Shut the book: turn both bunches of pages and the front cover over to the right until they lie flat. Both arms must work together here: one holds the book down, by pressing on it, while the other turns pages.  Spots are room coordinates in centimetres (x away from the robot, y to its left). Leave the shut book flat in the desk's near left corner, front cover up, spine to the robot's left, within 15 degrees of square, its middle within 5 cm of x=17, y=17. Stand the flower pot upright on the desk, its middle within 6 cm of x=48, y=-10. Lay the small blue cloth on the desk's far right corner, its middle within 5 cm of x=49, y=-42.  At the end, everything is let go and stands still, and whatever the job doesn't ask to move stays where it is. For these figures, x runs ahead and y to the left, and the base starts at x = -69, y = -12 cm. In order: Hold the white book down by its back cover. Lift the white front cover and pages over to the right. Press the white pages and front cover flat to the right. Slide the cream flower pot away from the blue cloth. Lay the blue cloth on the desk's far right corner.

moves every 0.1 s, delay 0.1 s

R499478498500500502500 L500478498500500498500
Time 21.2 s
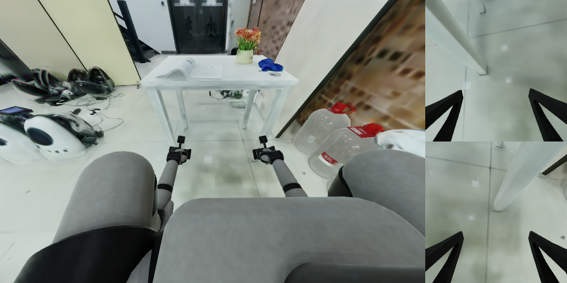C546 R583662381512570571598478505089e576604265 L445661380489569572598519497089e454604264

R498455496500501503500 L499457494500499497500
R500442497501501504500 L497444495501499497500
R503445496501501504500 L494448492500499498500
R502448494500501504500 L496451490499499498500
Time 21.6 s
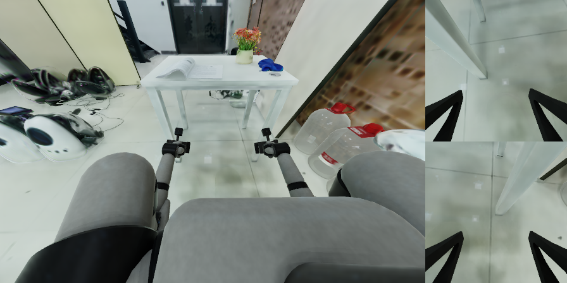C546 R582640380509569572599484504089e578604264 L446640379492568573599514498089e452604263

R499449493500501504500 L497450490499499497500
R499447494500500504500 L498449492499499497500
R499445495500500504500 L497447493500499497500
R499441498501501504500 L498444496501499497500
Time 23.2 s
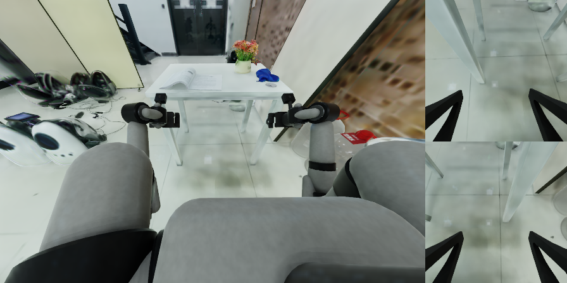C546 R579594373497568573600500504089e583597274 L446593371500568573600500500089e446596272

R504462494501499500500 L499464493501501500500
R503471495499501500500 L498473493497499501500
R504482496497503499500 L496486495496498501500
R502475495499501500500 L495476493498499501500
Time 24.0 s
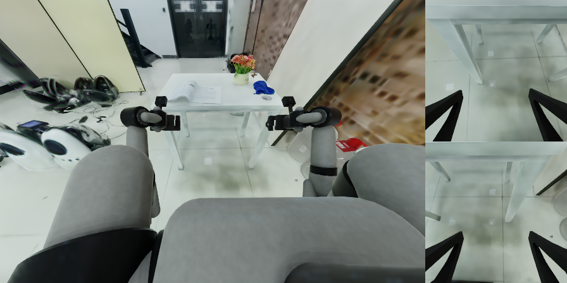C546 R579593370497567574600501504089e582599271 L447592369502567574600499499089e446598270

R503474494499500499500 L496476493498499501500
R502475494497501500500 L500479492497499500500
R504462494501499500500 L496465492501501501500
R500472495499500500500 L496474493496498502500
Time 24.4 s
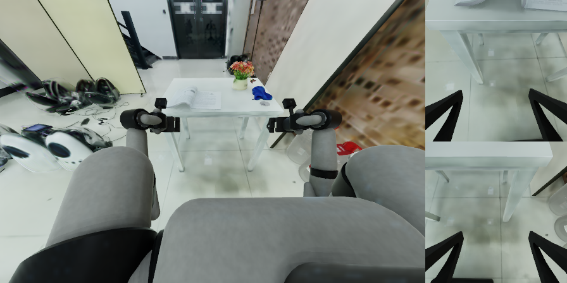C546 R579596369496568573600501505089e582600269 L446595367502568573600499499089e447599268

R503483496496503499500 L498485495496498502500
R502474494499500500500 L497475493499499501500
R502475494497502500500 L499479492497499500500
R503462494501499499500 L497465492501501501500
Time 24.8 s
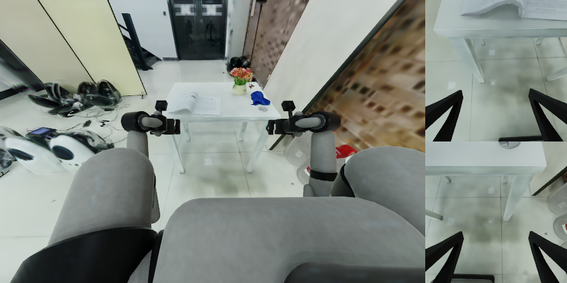C546 R580597367498569573600500503089e582600268 L446596366501568573600499500089e447600266

R500472495499500500500 L499473493497499501500
R504482496496503499500 L499486495496498501500
R502474494499501499500 L497476493498500501500
R501475494497501500500 L499478493497499500500
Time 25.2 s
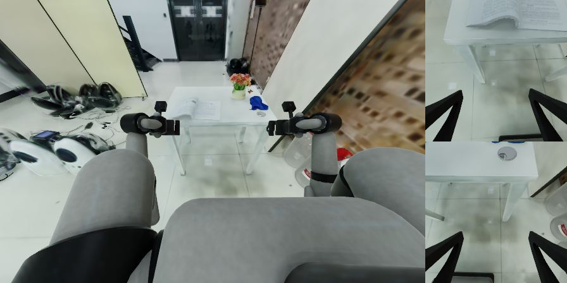C546 R579600365497570572600500503089e582601266 L446599364501570572600499500089e446600265

R503462494501499500500 L497464492501501501500
R502472495499500500500 L498473493497498501500
R504483496496503499500 L498485494496498501500
R502474494499501499500 L497476493498499501500
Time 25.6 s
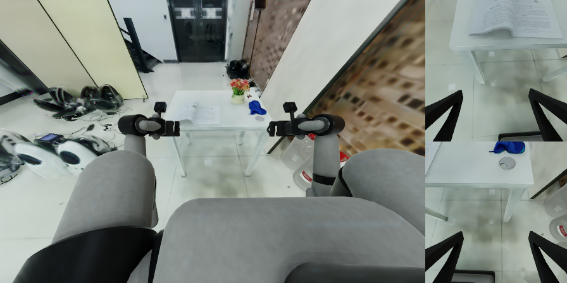C546 R579600364498570572600500503089e583601265 L446598363500569572600500500089e446601263

R502474494497502500500 L499479493496499500500
R503461494501499500500 L496465492501501501500
R501472495499500500500 L497473492497498501500
R504483496496503498500 L497485494496498502500
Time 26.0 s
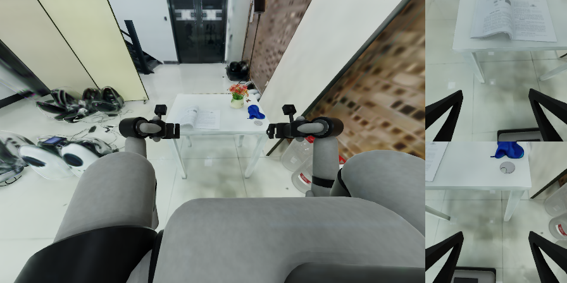C546 R579599362497569572600501504089e582602263 L445598361501569573600499500089e447602262

R502474494498500499500 L500476493498500501500
R502474494497501500500 L498478493497499500500
R505463493501500499500 L496464492501500501500
R501473495499500500500 L498473493497498501500
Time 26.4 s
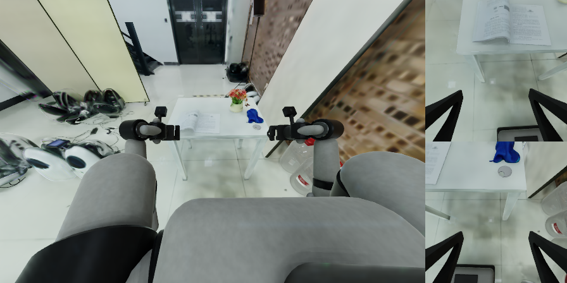C546 R579602361497570571600501504089e582603261 L447601360502570571600498499089e447602260

R502483496496502499500 L497486495496498502500
R503474495498501499500 L497476493498500501500
R502475494497502500500 L498478492497499500500
R503483497498502500500 L498484495
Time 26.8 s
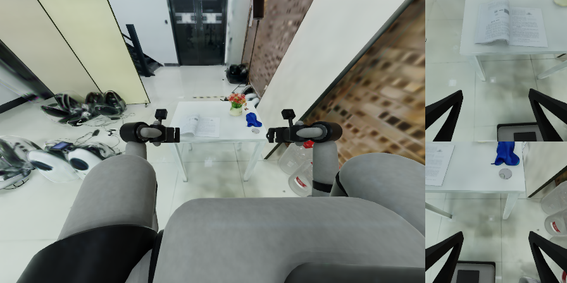C546 R580603359498571571600500503089e582604260 L446602358501571571600499500089e447604259

R501494498497501500500 L500495497497499501500
R502499498 L499502497
R502500498 L498503497
R502500499 L498503497
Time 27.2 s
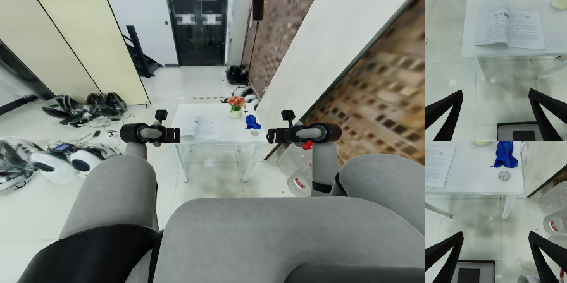C546 R579605359497572569600501503089e582604260 L446604358501571570600499500089e447603258

R502501499 L498504497
R502501499 L498503498
hold
hold
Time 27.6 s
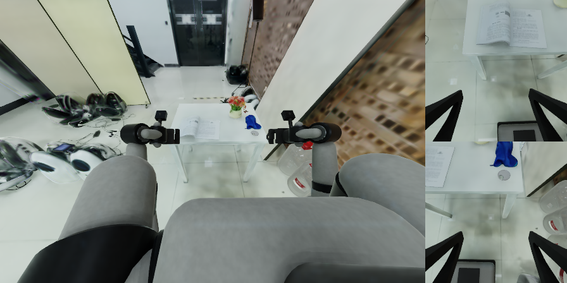C546 R579606359498572569600500503089e582604260 L446605357500572569600499501089e447603258

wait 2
B505499499
B510497499
B514496500
B517494500
B518494500
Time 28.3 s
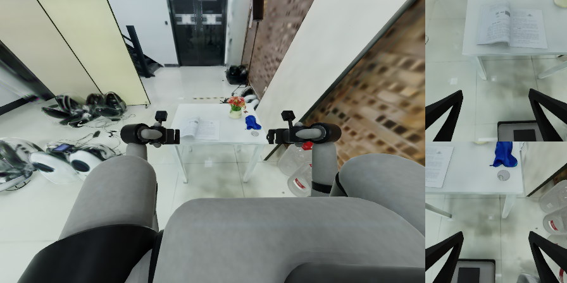C546 R580606359498573569600500503089e582604260 L446605357500572569600500501089e447603258

B519494500
B519494500
B519493500
B519493500
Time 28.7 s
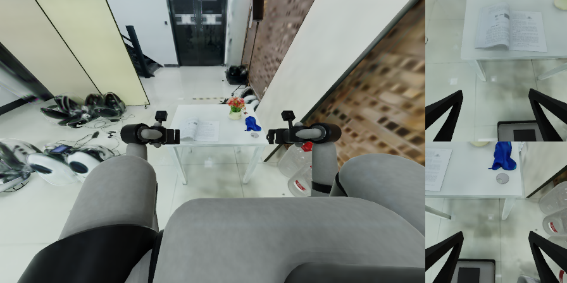C546 R580606359498573569600500503089e582604260 L446605357500572569600500501089e447603258

B519493500
B519493500
B519494500
B518494500
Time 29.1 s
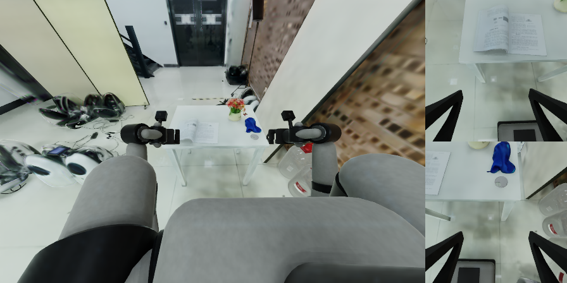C546 R580606359498573569600500503089e582604260 L446605357500572569600500501089e447603258

B518494500
B518494500
B518493500
B519493500
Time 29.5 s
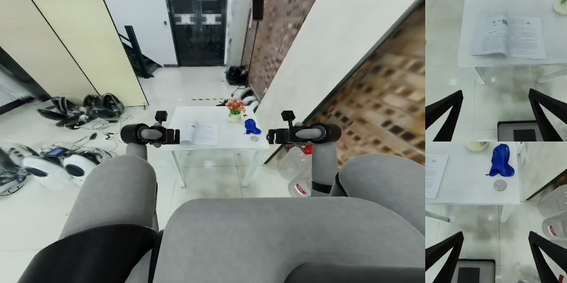C546 R580606359498573569600500503089e582604260 L446605357500572569600500501089e447603258

B519493500
B519493500
B519494500
B519494500
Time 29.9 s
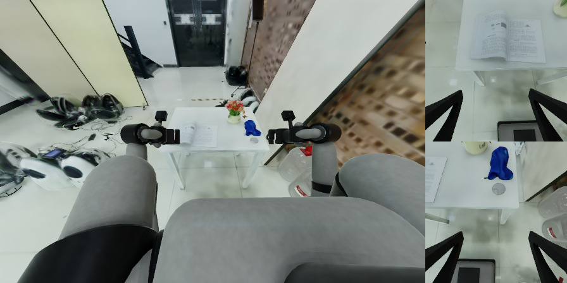C546 R580606359498573569600500503089e582604260 L446605357500572569600500501089e447603258

B518494500
B518493500
B518493500
B519493500
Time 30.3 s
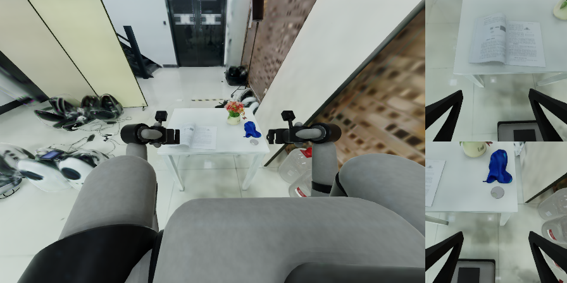C546 R580606359498573569600500503089e582604260 L446605357500572569600500501089e447603258

B519494500
B519494500
B519494500
B518493500
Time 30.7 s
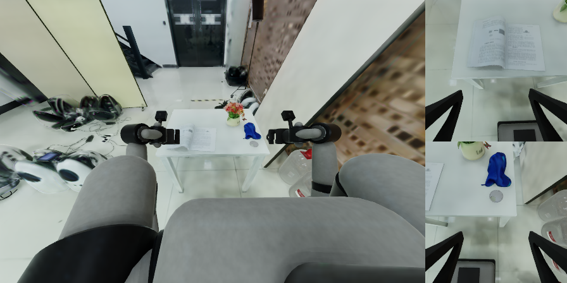C546 R580606359498573569600500503089e582604260 L446605357500572569600500501089e447603258

B518493500
B518493500
B519494500
B519494500
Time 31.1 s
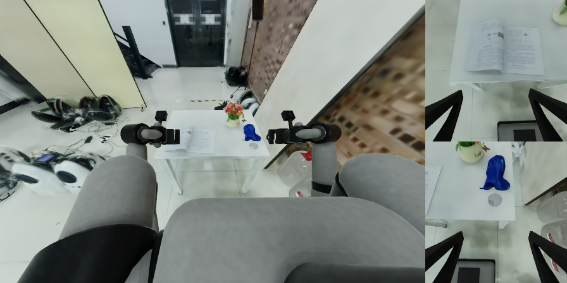C546 R580606359498573569600500503089e582604260 L446605357500572569600500501089e447603258

B519494500
B519493500
B518493500
B518493500
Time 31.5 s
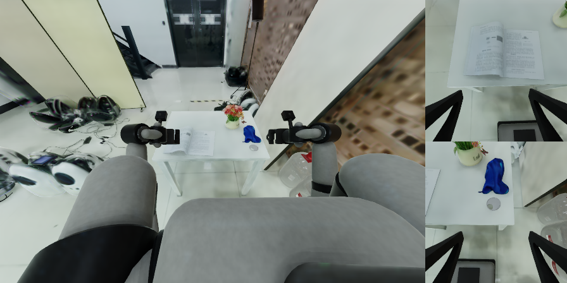C546 R580606359498573569600500503089e582604260 L446605357500572569600500501089e447603258

B518493500
B519494500
B519494500
B519494500
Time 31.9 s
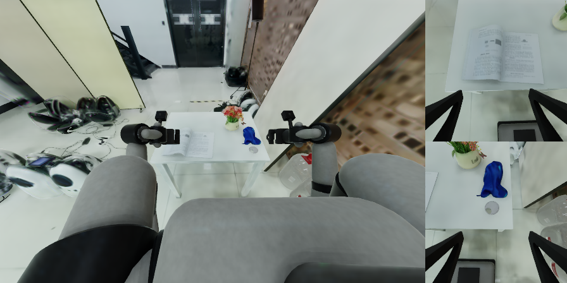C546 R580606359498573569600500503089e582604260 L446605357500572569600500501089e447603258

B519494500
B519493500
B519493500
B518493500
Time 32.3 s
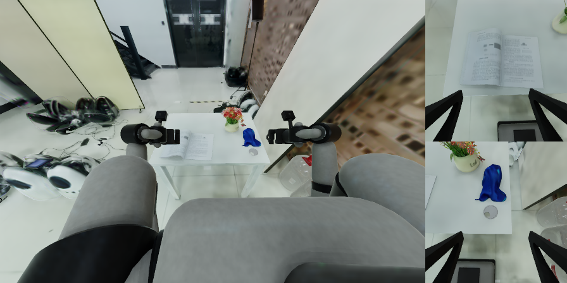C546 R580606359498573569600500503089e582604260 L446605357500572569600500501089e447603258

B518493500
B514495500
B509497500
B505498500
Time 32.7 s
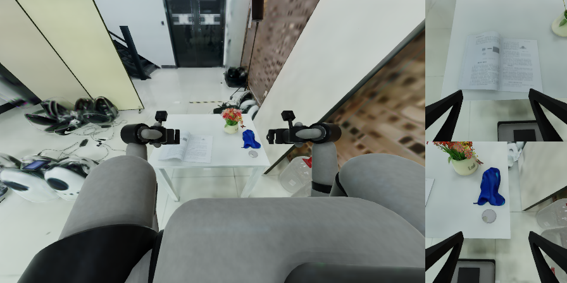C546 R580606359498573569600500503089e582604259 L446605357500572569600500501089e447603258

hold
hold
hold
R486505501501497500500 L499505500501497495500
R472511503503493501500 L498511500501495490500
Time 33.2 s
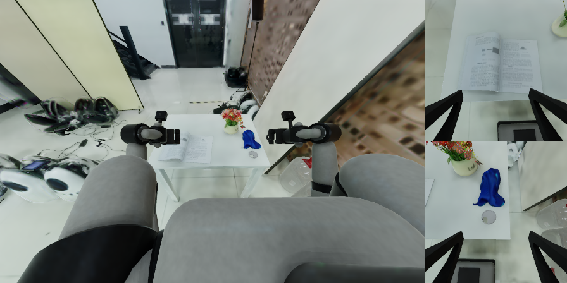C546 R578606359497572569600500503089e582604259 L446606357500572569600498501089e449604258

R467514502503491501500 L497514499501494488500
R471514501503491500491e501501488 L498513499502494487500
R467512503503490501491e499502491 L500513500502494486500e525508496
R467512502503491502495 L498514499501494487500e526507498
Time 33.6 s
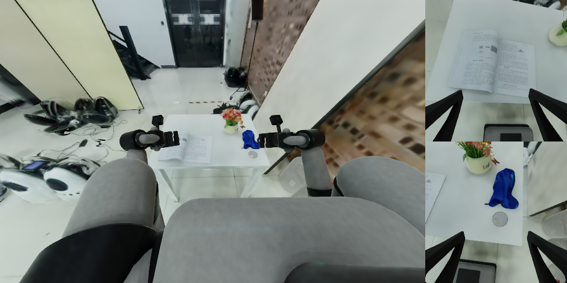C546 R565613360488570571599501516080e583604255 L445611357506570571598481510089e455607256

R467512503503491502495 L498513499501494487500
R469515502503491501495 L498513499502494487500
R469515501502491502500 L497513499502494488500
R470514501503491501495e500499497 L499513499502495487500
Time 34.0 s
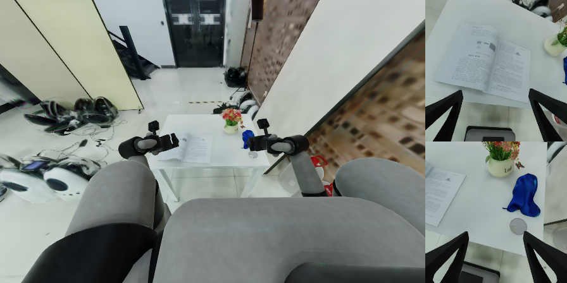C546 R552618361477566572596503528074e584604254 L443617357512568573592466517089e463609256

R468514503503491501495e498500498 L498512500502494487500
R467514502502491502500 L498512500502494487500
R468513503503491502496 L498511500502494487500
R468511504504490501500 L497512500502494487500
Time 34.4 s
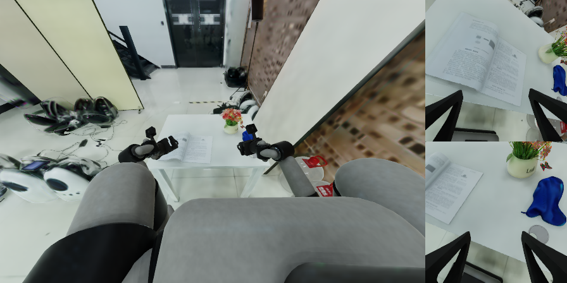C546 R538624362468563571592503539068e584604254 L442623357517564575584450524089e469610256

R469511503503491501500 L498511500502494487500
R470511504503491501495 L498512500502494487500e516499504
R468511505504490502495 L498512500503494487500
R469510504504491502500 L497511500502494488500
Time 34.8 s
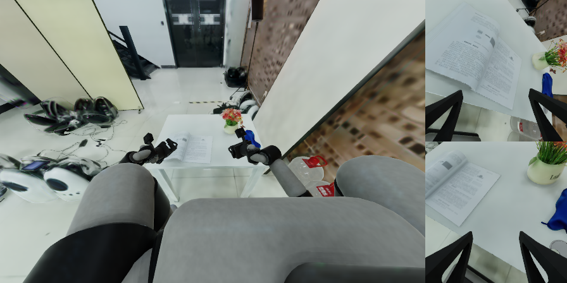C546 R525630363458559568586503551060e584603256 L442628357522559578571436528089e474610257

R469510504504491501495 L496512499502493488500
R466510505504491501495 L497511501502493487500
R467508505503491502500 L497509501502494488500
R467507505503491502495 L497510500503494488500
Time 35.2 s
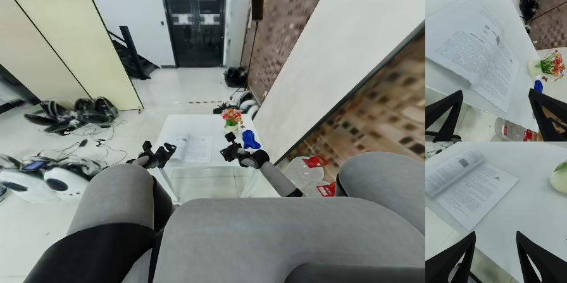C546 R513637363449557565580502561055e582602260 L440635355524555580557426535089e478610259

R466508505504490502495 L497507503504494487500
R467508504504491502500 L496509502503494488500
R469511506503492502496 L496509502503493487500
R468514507503492502495 L496509503503493486500
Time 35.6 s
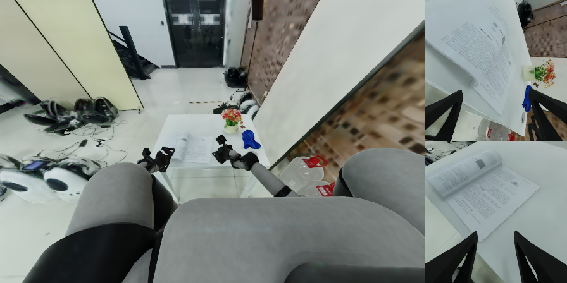C546 R501642365441553561572501569048e577602265 L440640355527548583541416536089e480609261

R474510506503493502500 L496508502502494489500
R479512506502495502500 L496507503503494489500
R483514508502497501500 L496506503504493488500e498498503
R485515506 L496508501503494489500e497498501
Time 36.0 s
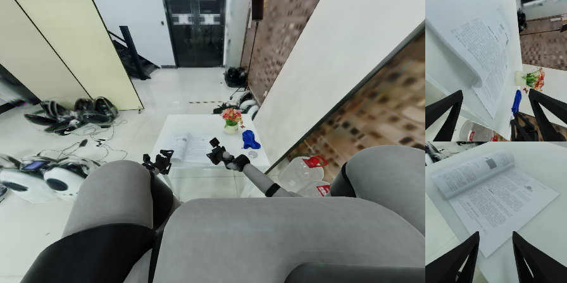C546 R493650367437551558568499574045e571602269 L439645356527541587522409536089e481607264

R489506503 L496505500501496494500
R491503504 L493504499500496495500
R493505505 L495501502502496495500
R494507504 L496501502502497495500e496499500
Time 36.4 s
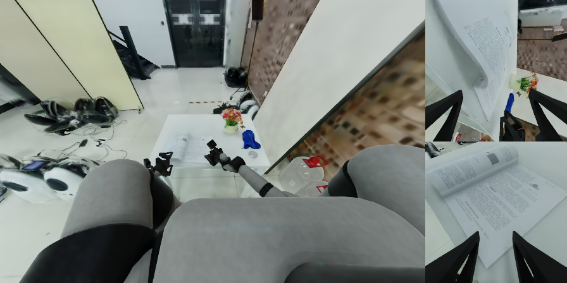C546 R489654368436551558567499574045e567603271 L438648356527539588513408537089e481607264

R495505504 L497502501502497495500
R496502505 L495503500500497497500
R496502504 L496502499500497497500
R496502504 L494500500501497497500
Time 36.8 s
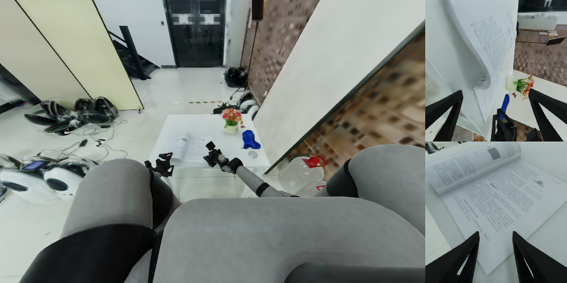C546 R488658369436551558567500574045e564602272 L438650355527537589507407536089e480607265

R496503504 L496500501502498497500
R497500503 L496500501501498498500
R498497503 L495497501
R499496502 L495496501
